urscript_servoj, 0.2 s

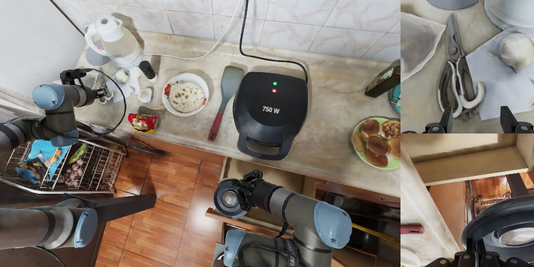R joints -84 -73 -149 -36 127 110, 306 -286 130, 10 61 -79, -99 17 0, 5. L joints -76 -99 -132 -11 97 -12, 532 369 88, 43 22 -87, 45 -90 0, 56. Camera 294 -250 814, 22 18 -96, 25 -96 -13
servoj([-1.4723, -1.2663, -2.5971, -0.6211, 2.2214, 1.9228]) # right
rq_move(239) # right
servoj([-1.3324, -1.7364, -2.3122, -0.1914, 1.6895, -0.2018]) # left
rq_move(93) # left

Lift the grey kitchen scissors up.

rq_move(254) # right
servoj([-1.2695, -1.7995, -2.2853, -0.1550, 1.7236, -0.2620]) # left
